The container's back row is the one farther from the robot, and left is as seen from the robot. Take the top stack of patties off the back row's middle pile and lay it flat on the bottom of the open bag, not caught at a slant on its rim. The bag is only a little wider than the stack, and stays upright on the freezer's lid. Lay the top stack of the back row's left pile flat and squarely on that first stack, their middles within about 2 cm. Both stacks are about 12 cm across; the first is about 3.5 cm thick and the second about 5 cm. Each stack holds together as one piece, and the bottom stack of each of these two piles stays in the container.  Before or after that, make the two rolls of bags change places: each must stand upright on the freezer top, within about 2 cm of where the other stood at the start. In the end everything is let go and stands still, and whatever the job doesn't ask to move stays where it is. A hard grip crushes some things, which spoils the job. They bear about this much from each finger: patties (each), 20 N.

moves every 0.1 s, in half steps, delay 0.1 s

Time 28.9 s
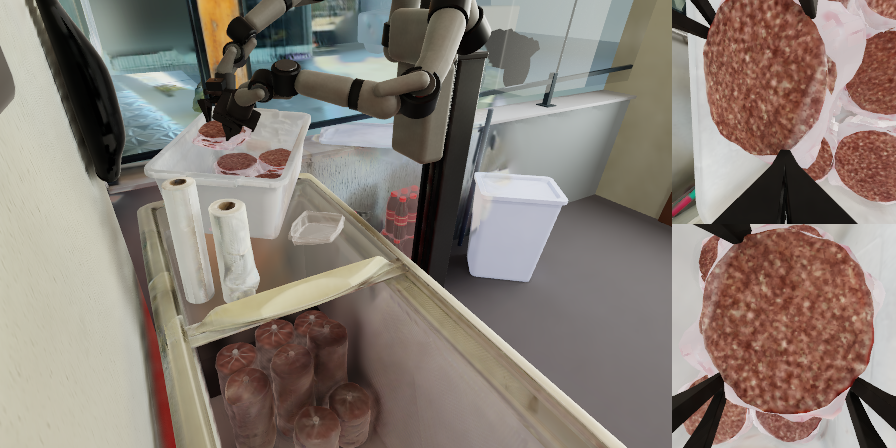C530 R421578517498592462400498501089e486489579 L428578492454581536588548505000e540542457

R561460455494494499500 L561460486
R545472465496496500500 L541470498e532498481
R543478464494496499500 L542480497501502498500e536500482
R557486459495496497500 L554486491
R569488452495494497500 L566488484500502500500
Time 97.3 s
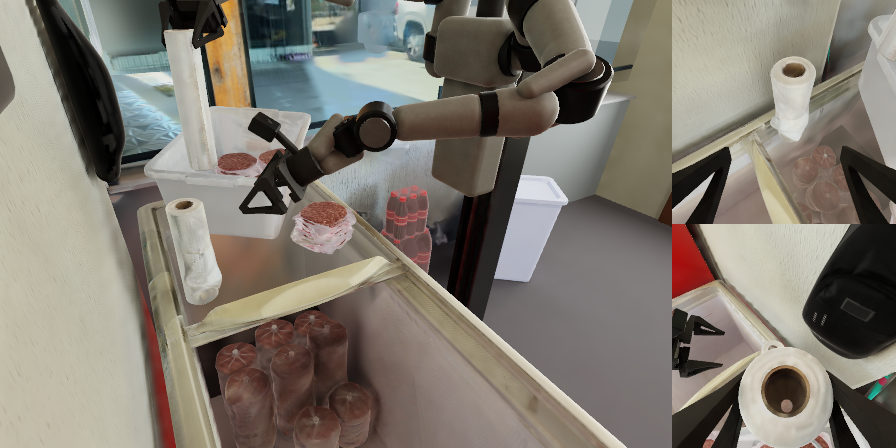C530 R427517440480557420403501525058e506489532 L460574399415553508509500600089e583526393

L537502490
L536504487
L532506485
L526506493
L520506497
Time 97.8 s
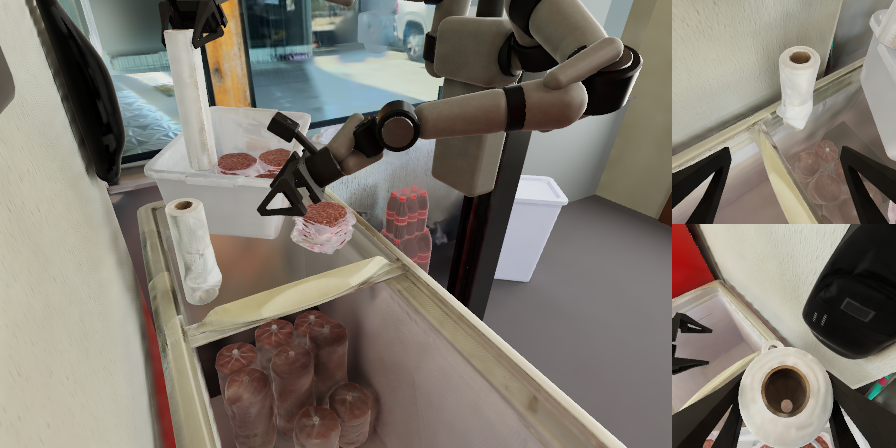C530 R427517440480557420403501525058e506489532 L468574397415553507508500600089e590523391

L517504497
L514506498
L514506498
L514506498
L514506498
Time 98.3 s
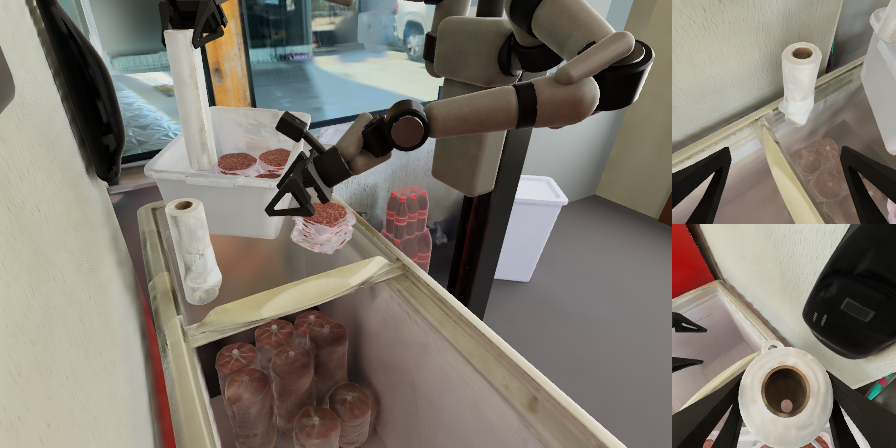C530 R427517440480557420403501525058e506489532 L471573396415553507508501600089e593521391

L512506499
L509506500
L504506505
L504508505
L504508505
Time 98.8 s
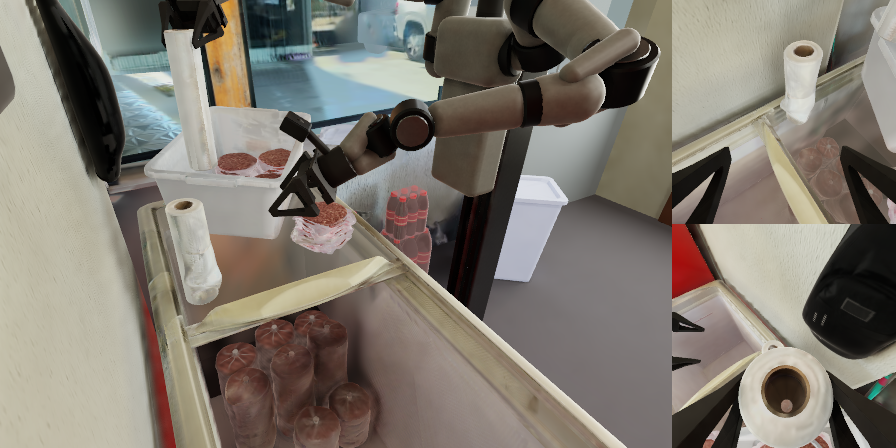C530 R427517440480557420403501525058e506489532 L472573395415553506508501600089e594521391

L503508504
L502504501
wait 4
R517502475500502500500
R534502450500504500500
R548504437
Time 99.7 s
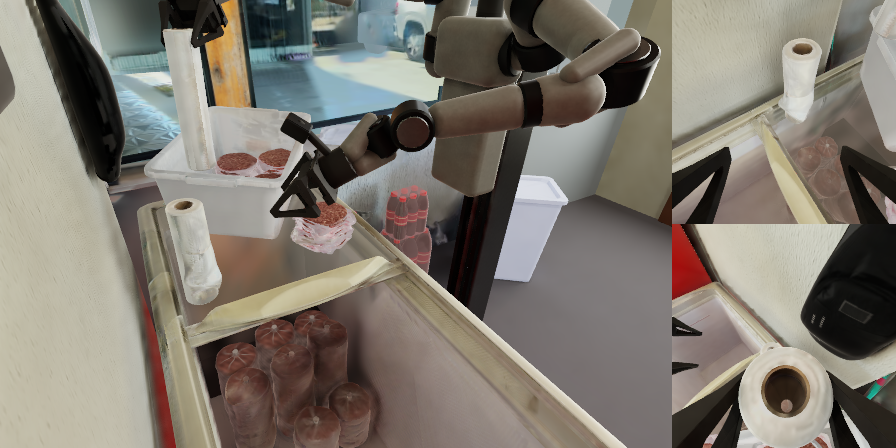C530 R427516439477556420404500527058e506489531 L473573395416553507508500600089e594521391

R535506453502500501500
R534508456
R536508451503504499500
R544506441501506498500
R539506450
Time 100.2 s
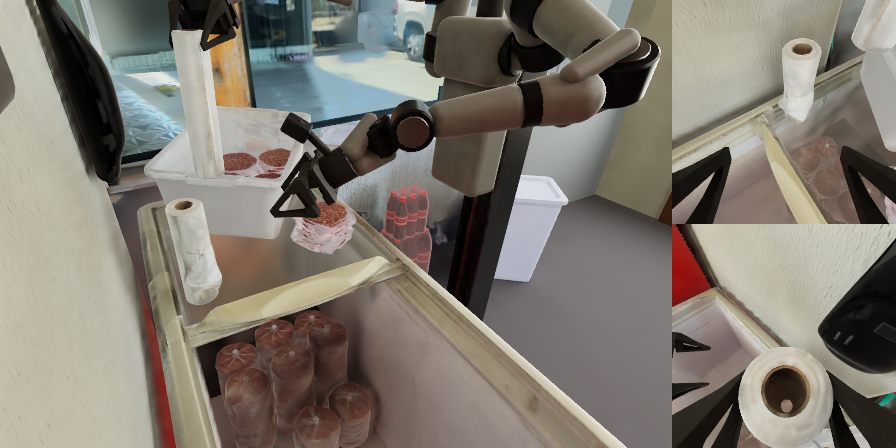C530 R436516427474556421405499531058e506489527 L473573396416553507508500600089e594521391

R541504451
R537504449503504499500
R542502440
R538502452e496514473
R536514456498500499500e491522478
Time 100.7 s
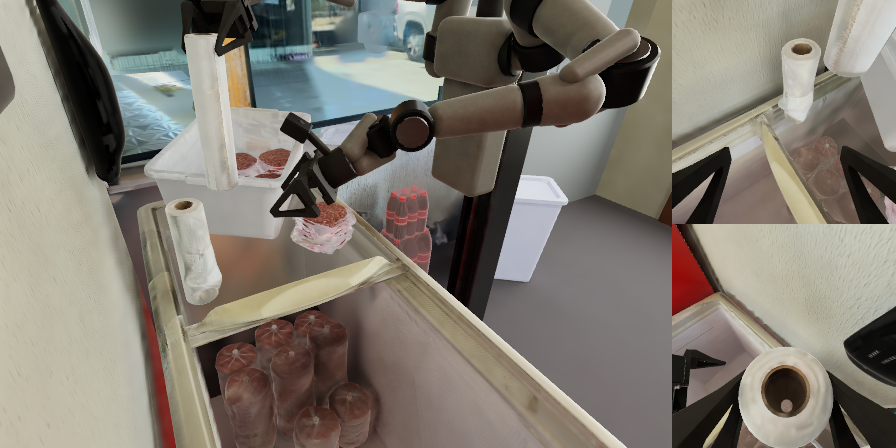C530 R446516413473556422405499532058e506489520 L472573396416553507508500600089e594521391

R529534456501506498500
R535548448502504496500
R534566456
R518576478
R506584492
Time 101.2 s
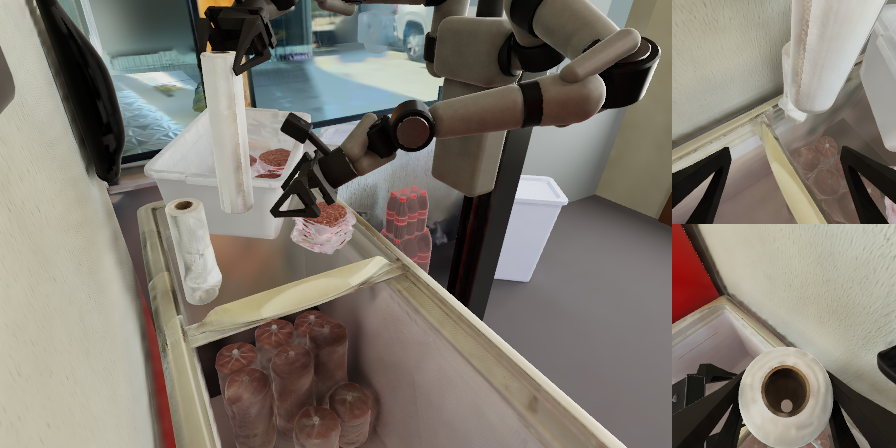C530 R453524403472556422406499534058e505494514 L473573395416553507508500600089e594521391

R498560499
R497556501
R499562497
R502584501
R500566504
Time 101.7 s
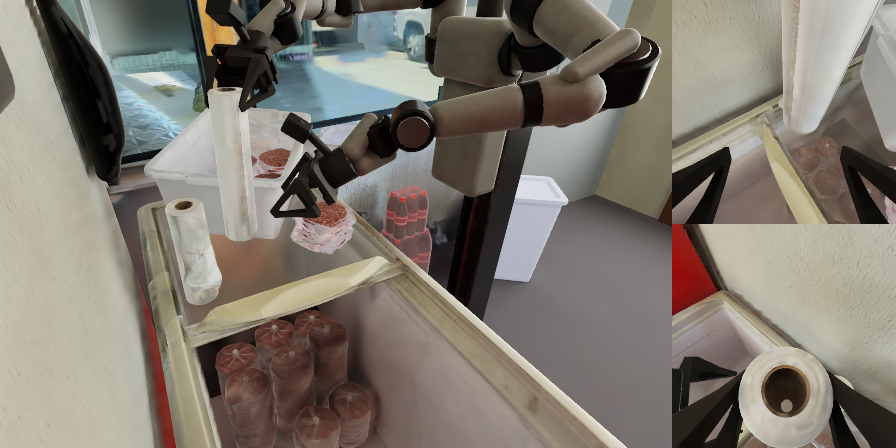C530 R454537402472555421406500534058e503501515 L473574395416553507508500600089e594521391

R499562502
R498562499
R500574500
R502584501
R503588499
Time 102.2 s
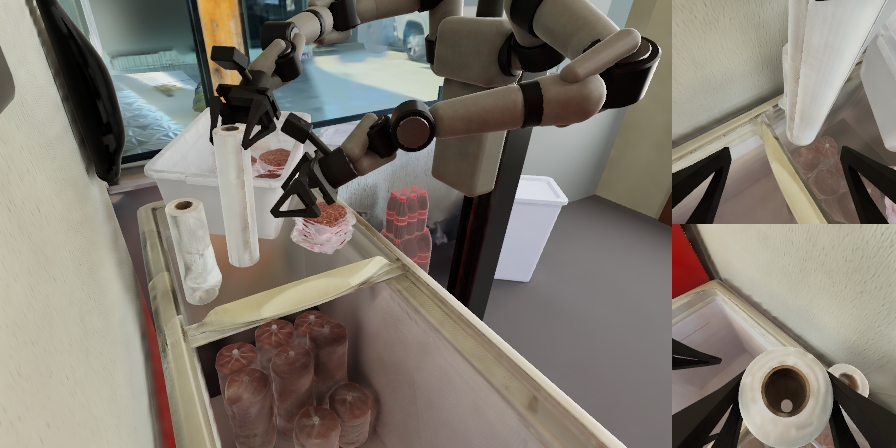C530 R453553403471556422406500534058e501508515 L473574395416553507508500600089e594521391

R506560496
R502544496
R496544495
R490550497
R487546500
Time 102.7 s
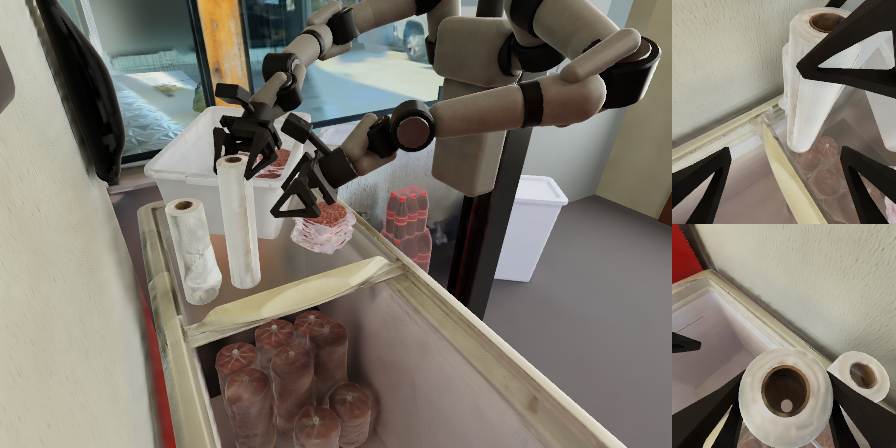C530 R452565403471556422406499535058e500515514 L473574395416553507508500600089e594521391

R495532497
R495518493
R495518493
R498520490
R498522495
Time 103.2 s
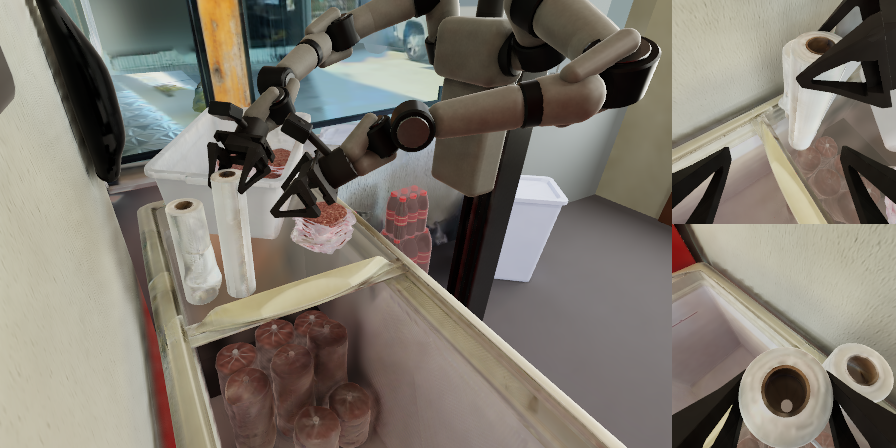C530 R448572404471556423406499535058e500518512 L473574395416553507508500600089e594521391

R503520495
R506516492
R508518493
R508520493
R507520495
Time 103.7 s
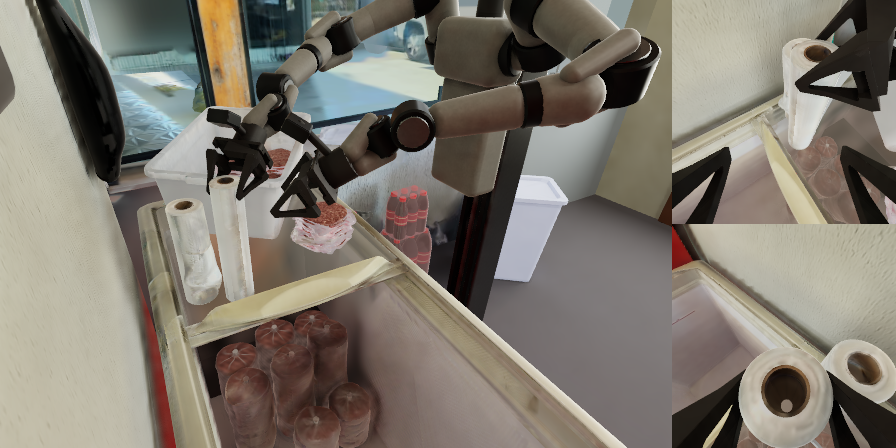C530 R447574404471556423406499535058e500519511 L473574395416553507508500600089e594521391

R507516495
R507512495
R507512495
R509512496
R508512497
R506510496
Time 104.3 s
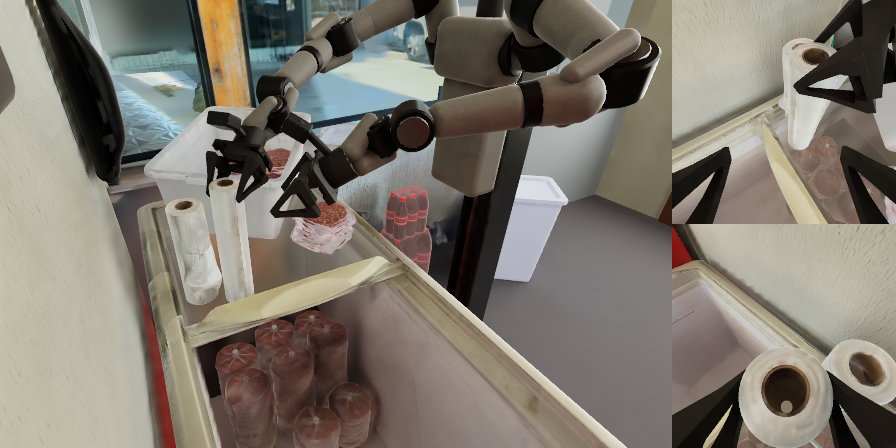C530 R447575403471556422406499535058e501520511 L473574395416553507508500600089e594521391

R504508497
R505506498
R505506498
R502508501
R502508501
R503506499
R502506501
R503506499
R502506501
R503506499
R502504501
R503504499
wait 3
R500502500500502500533
R500502500500502500533
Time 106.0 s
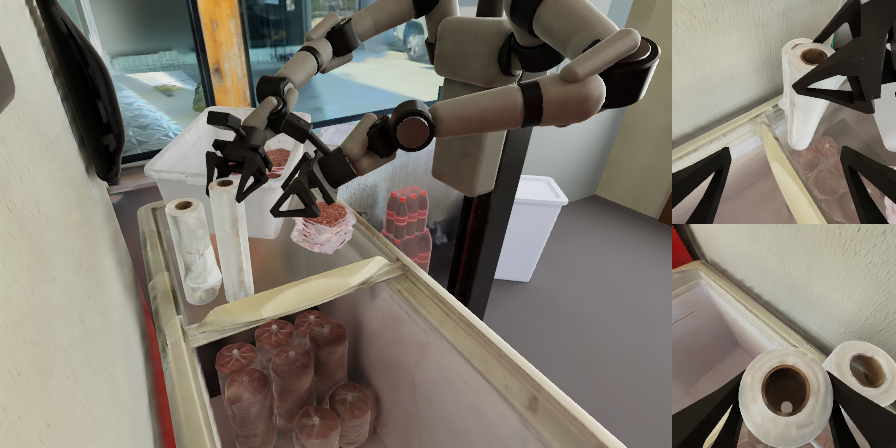C530 R447575403471556422406500535063e501520511 L473574396416553507508500600089e594521391

R496500503501502503522
R491498504
R492496503
R494498504
R496500503
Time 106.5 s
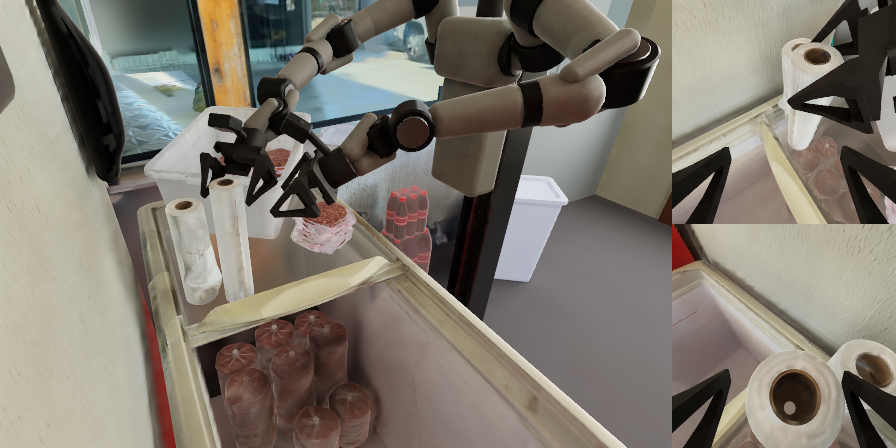C530 R448576403471556422406500535090e500520512 L473574396416553507508500600089e594521391

R506486523
R517470545
R512460560
R504460567
R510462564
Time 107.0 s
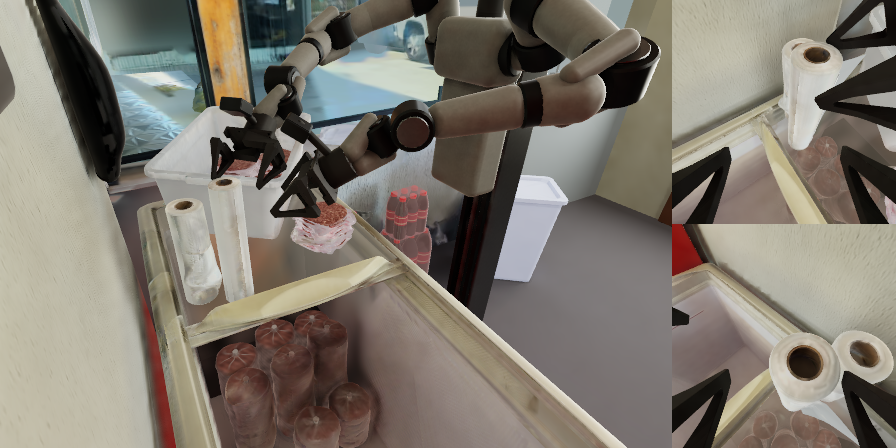C530 R452569409472555421406500534090e499516520 L473574396416553507508500600089e594521391

R514464561
R504480540
R494496520
R496506507
R499506502
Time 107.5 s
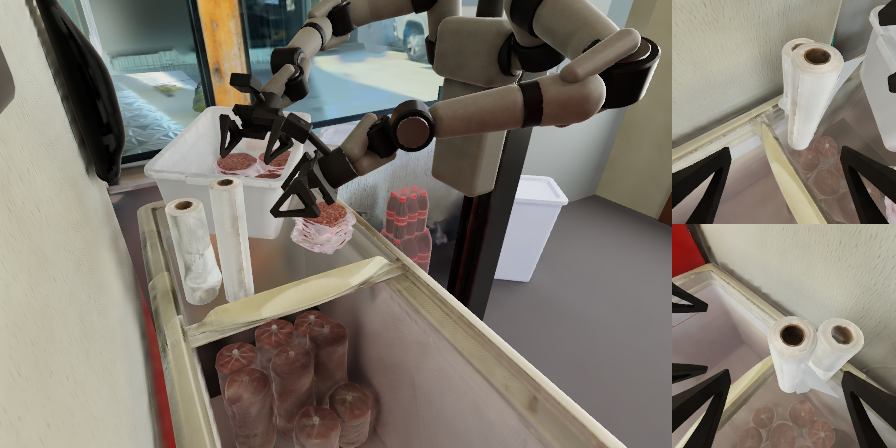C530 R455563419471555422406499534090e500511531 L473574396416553507508500600089e594521391

R499506502
R499504502
hold
hold
hold
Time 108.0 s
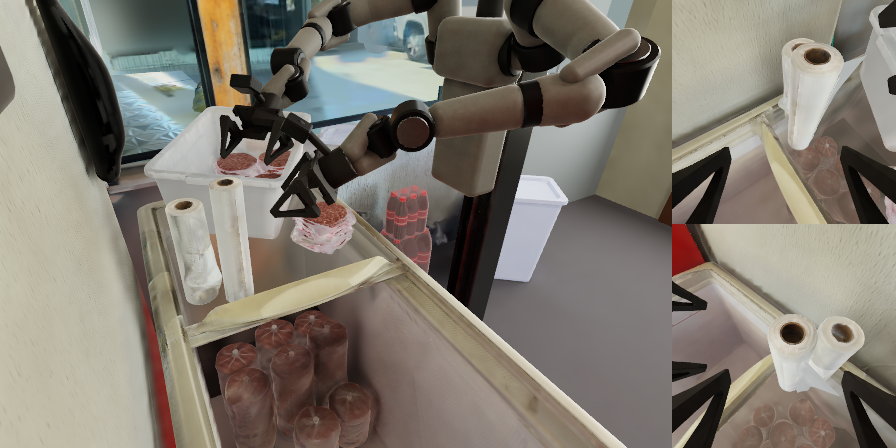C530 R455563419471555422406500535090e500511531 L473574396416553507508500600089e594521391

hold
hold
hold
hold
hold
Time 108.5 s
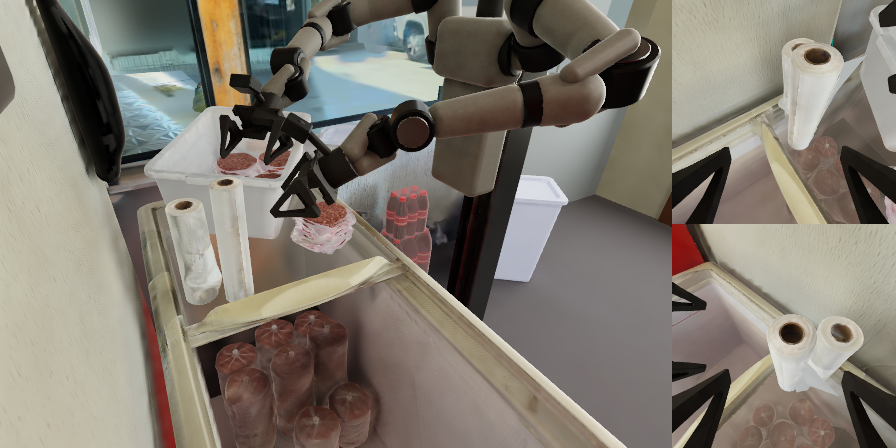C530 R454563419471555422406499535090e500510531 L473574396416553507508500600089e594521391

hold
hold
hold
hold
hold
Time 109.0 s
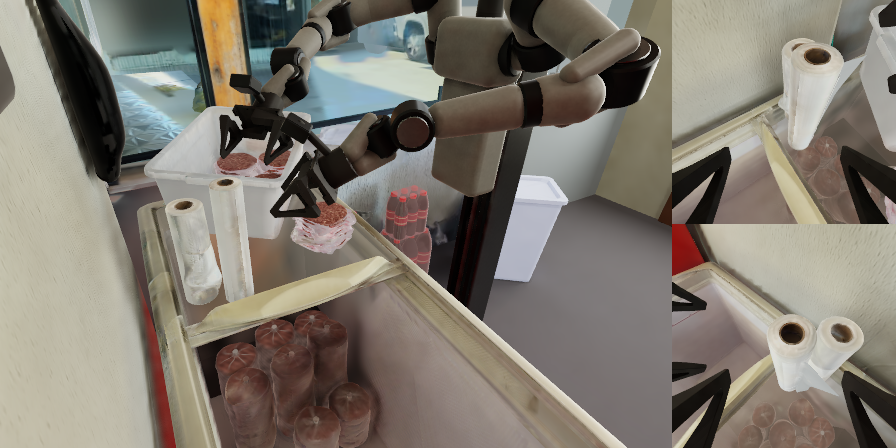C530 R454563419471555422406499535090e500510531 L473574396416553507508500600089e594521391

done
